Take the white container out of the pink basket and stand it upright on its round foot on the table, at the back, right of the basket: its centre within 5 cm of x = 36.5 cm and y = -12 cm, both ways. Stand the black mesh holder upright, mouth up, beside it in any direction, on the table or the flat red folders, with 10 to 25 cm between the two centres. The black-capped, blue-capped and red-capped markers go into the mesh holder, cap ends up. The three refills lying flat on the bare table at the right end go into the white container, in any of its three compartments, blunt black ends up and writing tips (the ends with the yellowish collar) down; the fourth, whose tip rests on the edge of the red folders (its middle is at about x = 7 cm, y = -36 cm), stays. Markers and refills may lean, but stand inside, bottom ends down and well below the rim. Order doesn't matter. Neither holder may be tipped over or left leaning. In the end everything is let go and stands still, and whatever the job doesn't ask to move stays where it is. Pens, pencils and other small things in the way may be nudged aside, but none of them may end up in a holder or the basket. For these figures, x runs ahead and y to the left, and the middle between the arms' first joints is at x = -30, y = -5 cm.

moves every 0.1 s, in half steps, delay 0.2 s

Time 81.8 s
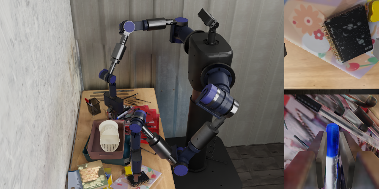C534 R451825653499600501424499564013e477678702 L490800509498600503490497599090e547787508

R495500493
R495500493
R496500496
R498500498500500500505
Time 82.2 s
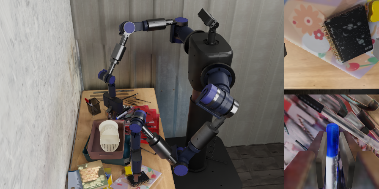C534 R450825651500600501424499564013e477679701 L490800509498600503490497599090e547787508

R500500500500500500505
hold
hold
hold
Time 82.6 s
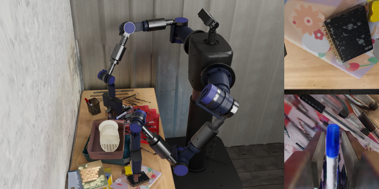C534 R450825651500600501424499564017e477680701 L490800509498600503490497599090e547787508

hold
R502500502
R504500504
R504500504
R504500504
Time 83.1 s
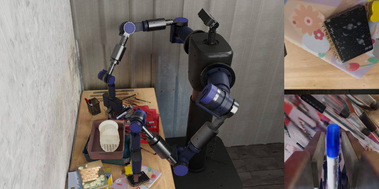C534 R450826651500600501423500564017e477679701 L490800509498600503490497599090e547787508

R504500504
R504500504
R504500504
R504498502
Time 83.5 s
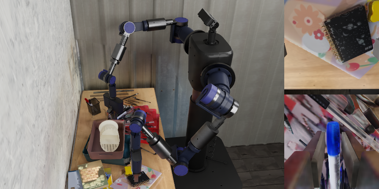C534 R451825651500600500423500564017e477679701 L490800509498600503490497599090e547787508

R504498502
R502500504
R502500504
R504500504
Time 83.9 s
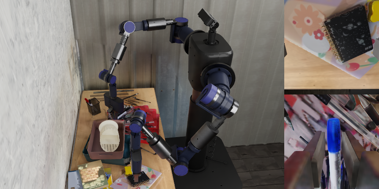C534 R452825652500600500423500564017e477678701 L490800509498600503490497599090e547787508

R504500504
hold
hold
hold
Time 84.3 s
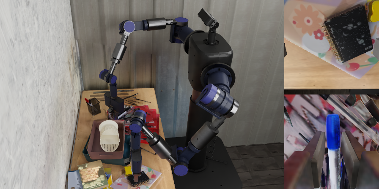C534 R453825652500600500423500564017e477678702 L490800509498600503490497599090e547787508

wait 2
R500502500
R500504500
R500504500
R502504500
R502506500498498500500
R502506500
R500504502
R500504500
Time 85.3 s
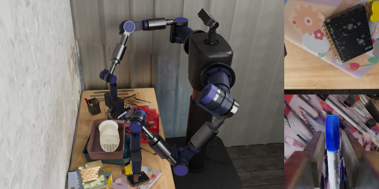C534 R452826653500600500423500564017e476678702 L490800509498600503490497599090e547787508

R502506500
R500500500
R500500500
hold
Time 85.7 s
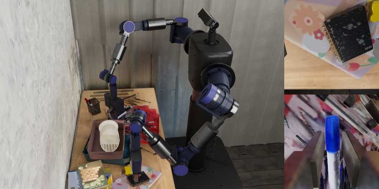C534 R452827653500600499423500564018e476679702 L490800509498600503490497599090e547787508

hold
R500500500500500500492
R500500500500500500492
R502500500500500500494
R500500500500500500494
